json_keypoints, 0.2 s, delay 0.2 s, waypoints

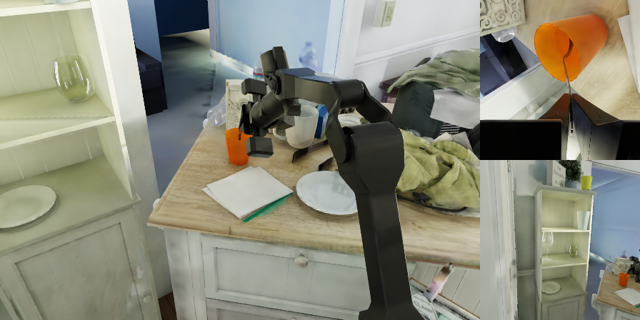R 541 -222 131, 73 -3 -68, -60 45 -66, 1. Camera -33 314 524, 63 -58 -52, -68 -74 0
{"arm": {"points": [453.5, -217.6, 212.7, 547.7, -226.3, 138.0, 535.2, -216.9, 124.2]}}

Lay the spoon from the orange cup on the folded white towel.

{"arm": {"points": [433.2, -202.8, 238.7, 530.8, -209.3, 168.5, 517.8, -209.5, 153.3]}}
